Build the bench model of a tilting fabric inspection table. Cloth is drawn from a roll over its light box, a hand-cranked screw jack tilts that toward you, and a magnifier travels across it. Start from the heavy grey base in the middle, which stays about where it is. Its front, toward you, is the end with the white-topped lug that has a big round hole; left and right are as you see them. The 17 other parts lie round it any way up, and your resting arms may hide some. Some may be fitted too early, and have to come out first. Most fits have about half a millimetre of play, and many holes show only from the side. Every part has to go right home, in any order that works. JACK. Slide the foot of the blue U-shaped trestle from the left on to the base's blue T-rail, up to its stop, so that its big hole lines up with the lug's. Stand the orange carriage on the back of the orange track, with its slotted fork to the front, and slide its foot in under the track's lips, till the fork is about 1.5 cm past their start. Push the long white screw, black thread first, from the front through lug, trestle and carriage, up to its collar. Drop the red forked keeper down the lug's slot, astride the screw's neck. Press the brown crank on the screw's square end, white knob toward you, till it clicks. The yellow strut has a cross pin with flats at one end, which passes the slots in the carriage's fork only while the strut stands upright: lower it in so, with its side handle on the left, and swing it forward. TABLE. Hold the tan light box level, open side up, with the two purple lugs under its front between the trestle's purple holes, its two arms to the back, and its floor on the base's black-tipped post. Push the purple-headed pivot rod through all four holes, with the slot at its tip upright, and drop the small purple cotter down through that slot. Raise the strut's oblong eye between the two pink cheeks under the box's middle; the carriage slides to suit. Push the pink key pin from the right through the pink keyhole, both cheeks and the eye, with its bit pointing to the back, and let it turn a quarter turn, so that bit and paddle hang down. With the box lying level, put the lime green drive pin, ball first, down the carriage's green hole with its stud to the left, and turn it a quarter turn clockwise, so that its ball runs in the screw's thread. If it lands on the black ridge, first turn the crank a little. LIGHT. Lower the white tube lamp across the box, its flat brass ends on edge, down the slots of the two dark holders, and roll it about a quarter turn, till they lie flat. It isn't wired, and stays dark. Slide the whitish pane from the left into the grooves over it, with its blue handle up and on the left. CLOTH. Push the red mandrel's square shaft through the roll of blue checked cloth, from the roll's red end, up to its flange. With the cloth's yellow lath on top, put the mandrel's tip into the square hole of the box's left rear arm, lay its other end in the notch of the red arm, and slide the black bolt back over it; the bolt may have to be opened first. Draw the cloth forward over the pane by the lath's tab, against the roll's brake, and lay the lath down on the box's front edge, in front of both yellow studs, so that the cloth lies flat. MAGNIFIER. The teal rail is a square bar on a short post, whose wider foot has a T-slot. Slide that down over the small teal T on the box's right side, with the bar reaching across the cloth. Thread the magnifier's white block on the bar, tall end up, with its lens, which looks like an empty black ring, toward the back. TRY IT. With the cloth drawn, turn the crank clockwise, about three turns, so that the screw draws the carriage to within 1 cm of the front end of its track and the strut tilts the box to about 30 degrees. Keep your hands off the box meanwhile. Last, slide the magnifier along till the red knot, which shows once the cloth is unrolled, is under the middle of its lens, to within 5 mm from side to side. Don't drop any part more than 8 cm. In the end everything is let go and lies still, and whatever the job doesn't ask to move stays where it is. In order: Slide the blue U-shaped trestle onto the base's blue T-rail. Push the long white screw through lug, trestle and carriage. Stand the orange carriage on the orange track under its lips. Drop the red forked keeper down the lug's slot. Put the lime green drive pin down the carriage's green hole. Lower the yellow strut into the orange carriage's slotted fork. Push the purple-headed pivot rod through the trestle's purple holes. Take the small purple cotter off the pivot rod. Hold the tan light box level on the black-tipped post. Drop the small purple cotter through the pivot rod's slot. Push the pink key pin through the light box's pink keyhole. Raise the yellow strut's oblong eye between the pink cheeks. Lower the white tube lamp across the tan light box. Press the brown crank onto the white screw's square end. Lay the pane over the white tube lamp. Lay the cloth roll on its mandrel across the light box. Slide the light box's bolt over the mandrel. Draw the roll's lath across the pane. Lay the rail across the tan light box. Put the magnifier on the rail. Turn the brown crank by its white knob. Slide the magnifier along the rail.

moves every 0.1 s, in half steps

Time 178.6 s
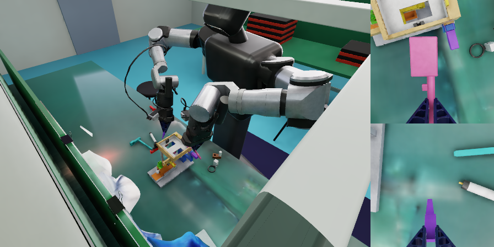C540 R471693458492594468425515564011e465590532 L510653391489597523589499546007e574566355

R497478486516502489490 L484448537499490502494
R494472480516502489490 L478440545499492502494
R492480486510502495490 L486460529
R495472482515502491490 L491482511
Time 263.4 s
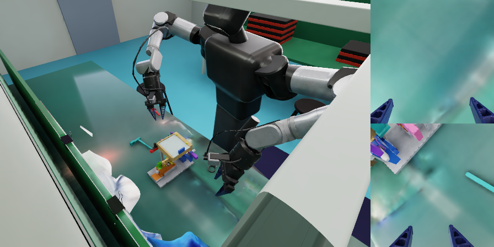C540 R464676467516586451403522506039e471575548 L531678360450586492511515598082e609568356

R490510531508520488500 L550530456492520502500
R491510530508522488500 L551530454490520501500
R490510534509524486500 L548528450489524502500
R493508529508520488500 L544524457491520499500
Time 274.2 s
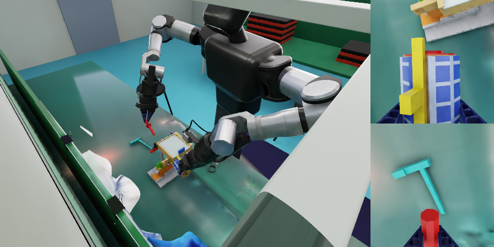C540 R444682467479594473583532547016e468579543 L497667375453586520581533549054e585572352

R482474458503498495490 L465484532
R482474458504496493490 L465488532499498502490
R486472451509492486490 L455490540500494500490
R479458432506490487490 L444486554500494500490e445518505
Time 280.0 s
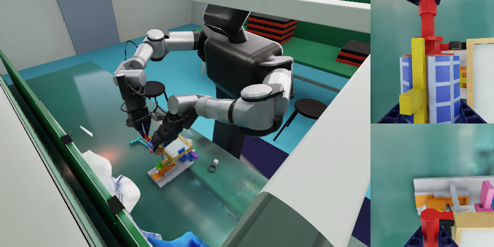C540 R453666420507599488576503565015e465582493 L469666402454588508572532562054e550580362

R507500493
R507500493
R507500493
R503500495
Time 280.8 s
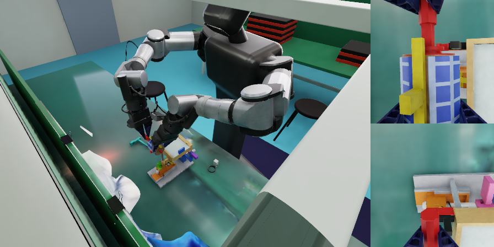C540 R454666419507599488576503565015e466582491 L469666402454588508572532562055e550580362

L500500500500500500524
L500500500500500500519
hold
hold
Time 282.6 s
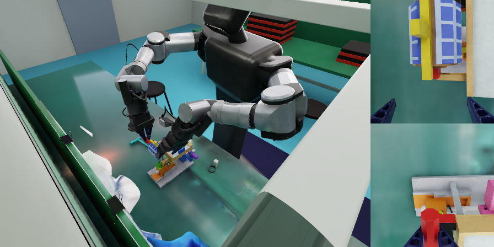C540 R455670418507599488575503566015e466585490 L479665391453588509572532562076e562578356

R502512501501502498490 L520504480e528508489
R499512502 L518504483e525508490
R499508502 L512502489
R500508500 L506502494
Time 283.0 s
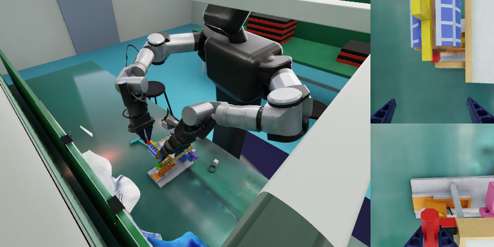C540 R455672418508599488576502565015e466586490 L481665389454588509572532562076e566579354

R502512501 L504502498
R502514501 L502502497
R502512501 L502502497
R500512500501500498490 L502502497
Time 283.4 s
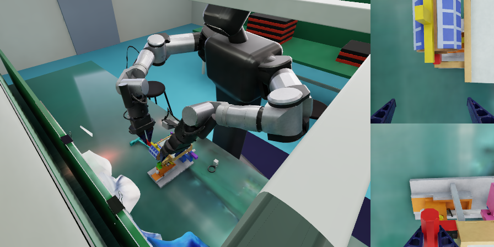C540 R455674418508599488576502565015e467587489 L481665389454588509572532562076e566579354

R499512502 L502502497
R501506503
hold
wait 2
R502506501
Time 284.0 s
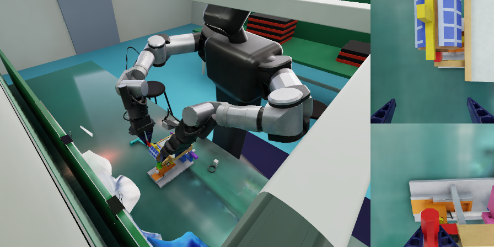C540 R455675418508599489576501565015e467588489 L482666389454588509572532562076e566579354

R501510503
R499510502
R499510502
R499510502
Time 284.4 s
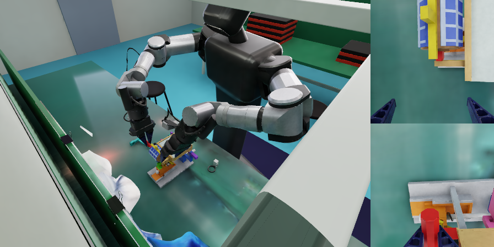C540 R455677419509599488576501565015e467589489 L482666388454588509572532562076e566579354

R498508503
R497502501
hold
hold
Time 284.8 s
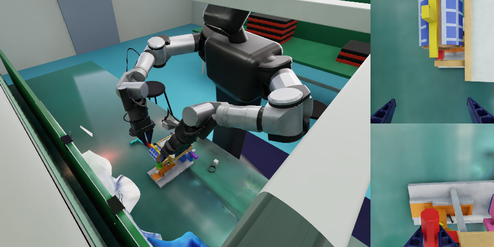C540 R455678419508599489576501565015e467590489 L482666388454588509572532562076e566579354

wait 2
R500504500
R500508500
R500510500
R499510502
R499510502
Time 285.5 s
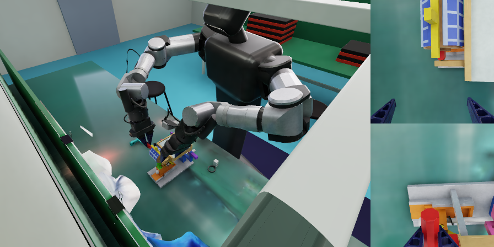C540 R455679419509599489576501565015e467590488 L482666388454588509572532562076e566579354

R499510502
R500506500
hold
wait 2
R500506500
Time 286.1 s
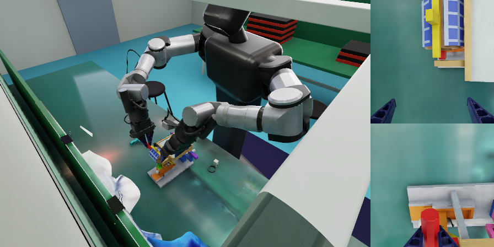C540 R455680419508599489576501565015e467591488 L482666388454588509572532562076e566579354

R500510500
R502506497
R504502493
R505500492
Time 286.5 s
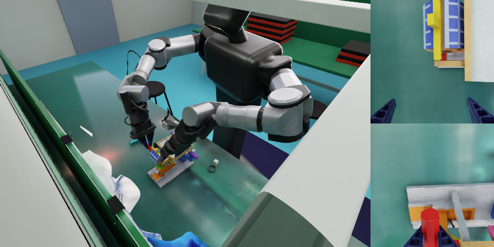C540 R455681418509599489576501565015e468592487 L482666388454588509572532562076e566579354

R507500493
R507500493
R508500491
R506500494
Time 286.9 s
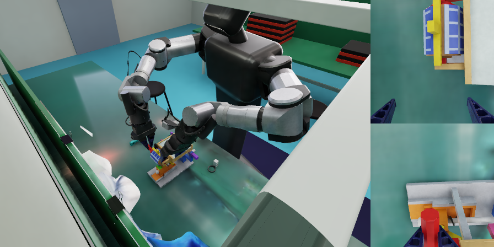C540 R456681417508599489576501565015e468592486 L482666388454588509572532562076e566579354

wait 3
R502500497
R504500493
R505500496
R504500498
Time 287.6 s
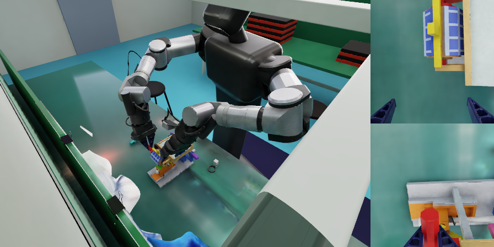C540 R457681416508599489576501565015e469592486 L482666388454588509572532562076e566579354

R504500498
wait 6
R504500498
R505500496
R505500496
R504500498
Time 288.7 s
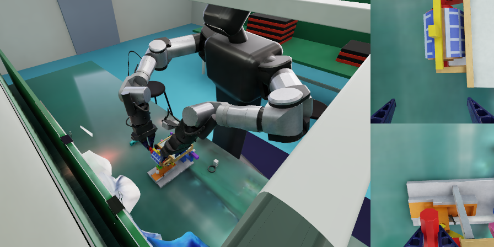C540 R457681416508599489576501565015e469592485 L482666388454588509572532562076e566579354

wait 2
R504500498
R506500494
R505500496
hold
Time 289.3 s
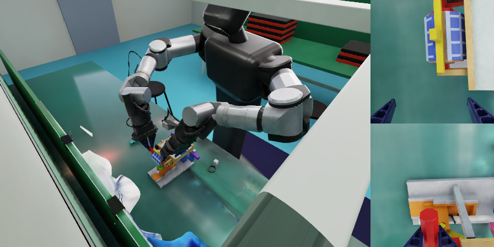C540 R458681415508599489576501565016e469592485 L482666388454588509572532562076e566579354

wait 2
R499498502
R496498502500498500490
R493498503
R491498504500498500490
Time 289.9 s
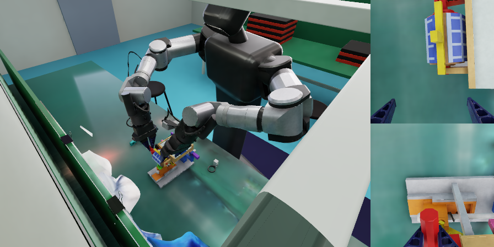C540 R458681415509599488575501566016e469592485 L482666388454588509572532562076e566579354

R489498507
R490500505
R490500505
R490500505
R490500505
R490500505
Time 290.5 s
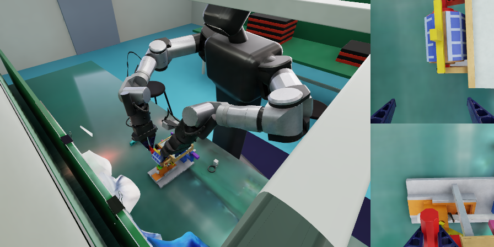C540 R458681415509599488575501566015e469592485 L482666388454588509572532562076e566579354

R492500505
R496500502
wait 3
R501500498
R503500495
R504500493
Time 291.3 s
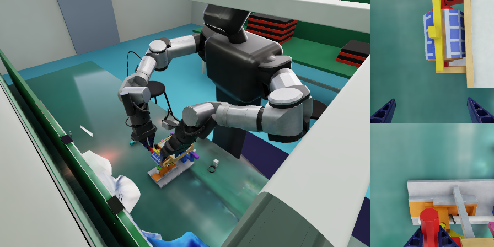C540 R457681415509599489575501566015e469592485 L482666388454588509572532562076e566579354

R507498493
R507498493
R508500491
R506500494
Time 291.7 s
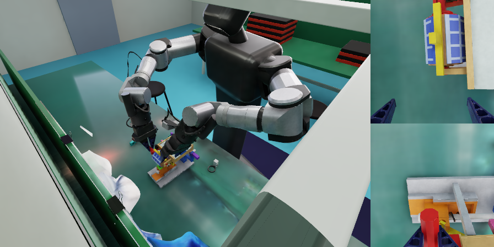C540 R458681414509599489575501566015e469592484 L482666388454588509572532562076e566579354

hold
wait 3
R501498498500498500514
R501500498500500500509
R501500498501500498506
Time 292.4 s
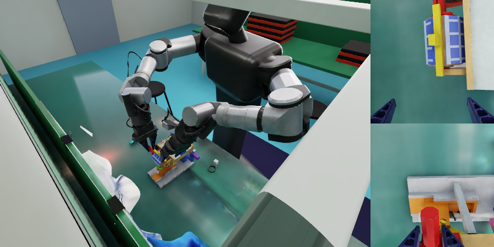C540 R458681414509599489575501566024e470592484 L482666388454588509572532562076e566579354

hold
hold
hold
hold
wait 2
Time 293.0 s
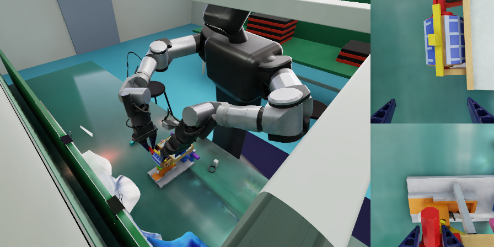C540 R458681414509599489575500567024e470592483 L482666388454588509572532562076e566579354

hold
hold
R498486503 L494498506507500497460
R496472507 L489494510513500494460
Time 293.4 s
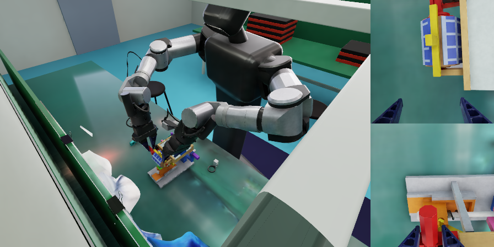C540 R458680414510599489575500567024e469591484 L482666389456589512573528563052e566579354

R496454507495500497500 L478486517520498491465
R503450507491500492500 L473482521523498491484
R501466506492500495500 L479486510515498495494
R511474502489498491500 L482488510513498494500
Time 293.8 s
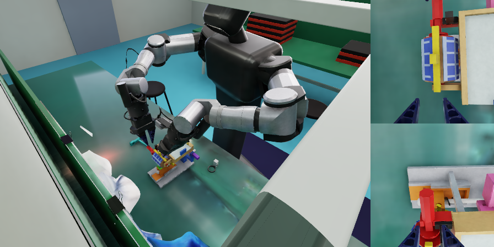C540 R459671415514598484574500567024e467588490 L478663393461589524573514566026e562580356

R517476499485498486500 L482490517518500490500
R512478500485498486500 L480488513517500492500
R512490500489498488500 L485498509511498493500
R510498499493500493500 L488504511508498495500
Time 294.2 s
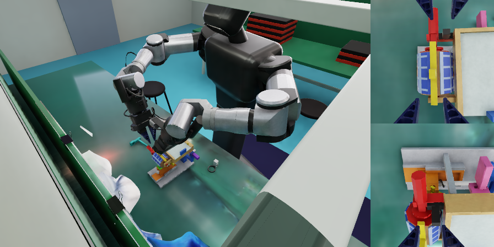C540 R462668415523594475573500568024e465589495 L475662396466588533574503567026e558582357

R507500500495500497500 L491506511507500497500
R506498499495500497500 L493506507
R506500499496500495500 L493506507504500498500
R506500499496500495500 L492504509505500496500
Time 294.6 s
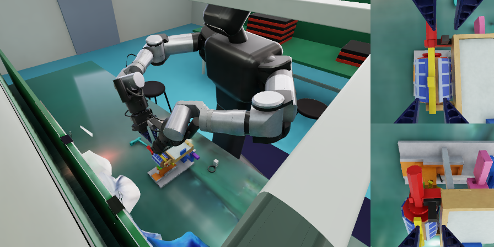C540 R464668415526592472573500568024e464590497 L474664397468588536574499567026e556584358

R504500500496500495500 L493504507505498496500
R503500499 L494502506
L497502505
Re500508504 L498500503
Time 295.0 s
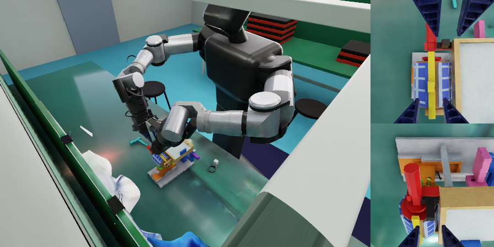C540 R464667415528592471573500569024e464591497 L473664398469588537573497568026e555585359

Re500508504
hold
hold
hold
hold
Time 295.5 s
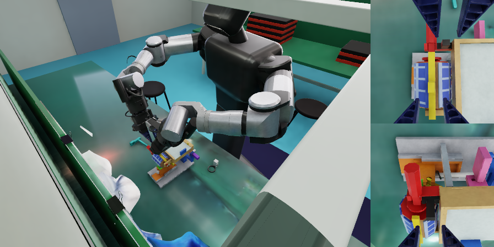C540 R464667414528591471573500568024e464591497 L473664398469588537573497568026e555585359

hold
hold
hold
R503510499
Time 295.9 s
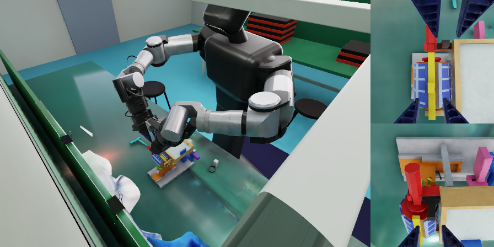C540 R464668414528592471573500568024e464592497 L473664398469588537573497568026e555585359

R505518496
R506518494
R503514495
R502512497
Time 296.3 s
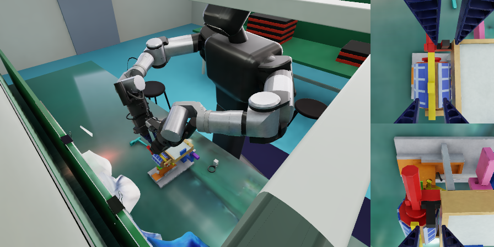C540 R465671413528591471573499568024e465593496 L473664398469588537573497568026e555585359

R501512498
R501512498
R501512498
R503510499
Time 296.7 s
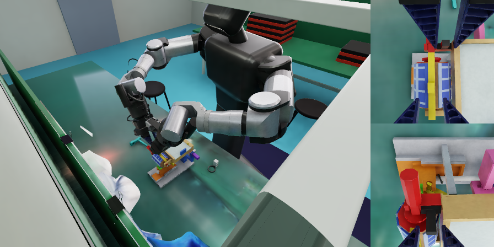C540 R466673413528591471573500568024e465595495 L473664398469588537573497568026e555585359

R501506498500500500476
R500504500500500500476
R499502502500500500489
R501502503500500500491
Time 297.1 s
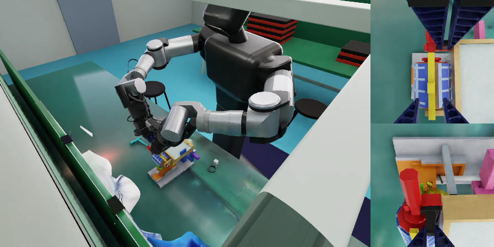C540 R466673412528591471573500568010e465595495 L473664398469588537573497568026e555585359

R501502503500500500491
R499502502500500500491
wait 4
R495502497
R493502493
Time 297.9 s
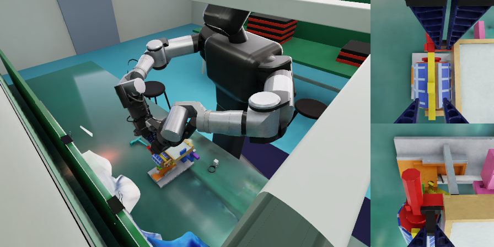C540 R465673412528591470573500568010e466595495 L473664398469588537573497568026e555585359

R491500492
R495500497
R495500497
R492500495
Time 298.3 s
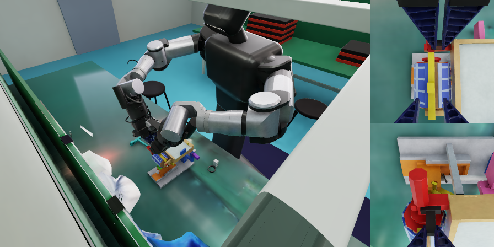C540 R464673411528591470573499568010e466595493 L473664398469588537573497568026e555585359

R491500492
R493500493
R495500497
hold
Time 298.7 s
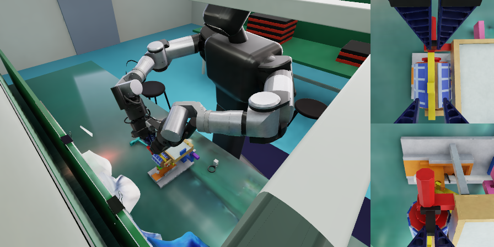C540 R463673410528591471573499568010e467595491 L473664398469588537573497568026e555585359

hold
hold
R498500499500500500514
R498500499500500500507
hold
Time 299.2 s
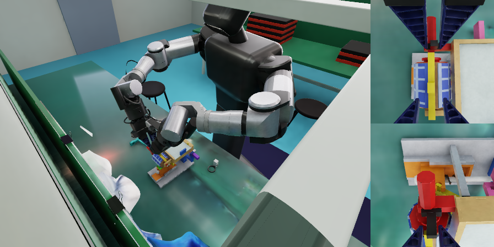C540 R463673410528591471573499568017e467595491 L473664398469588537573497568026e555585359

hold
hold
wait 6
R494482506 L498508503
R489470510 L496514507502502501500
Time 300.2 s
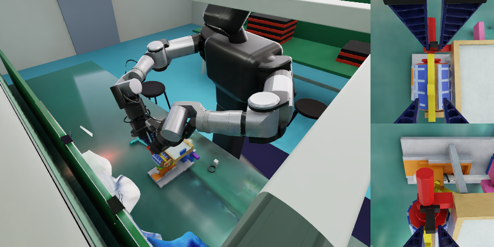C540 R462671411529591471573499568016e467595491 L472665399469587537574497567026e554585359

R487468509 L494518506
R493474507 L495516504
R494480506 L498510503
R495490504 L499514502
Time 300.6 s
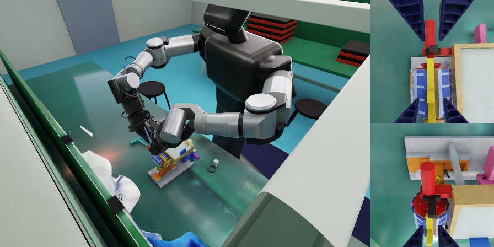C540 R461666412528591471573499568016e466592493 L471667400469587538574497567026e553587360

L498514503
L498514503
L497514501
L499514502
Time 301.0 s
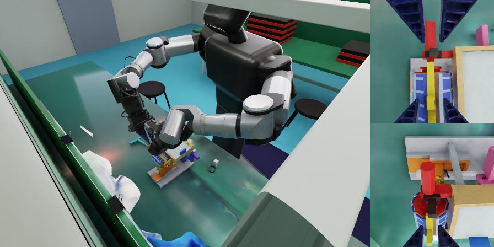C540 R461666412528591471573499568016e466592493 L471669401469587538574497567026e552588361

L499514502
L499510502
L500508500500498500474
L501504498500498500474
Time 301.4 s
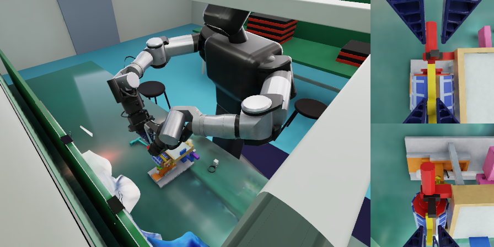C540 R461666412528591471573499568016e466592493 L470670402468587538574497568010e551589361

L503504499501500498489
L503504499501500498494
L501504498500500500494
L503502499500500500494
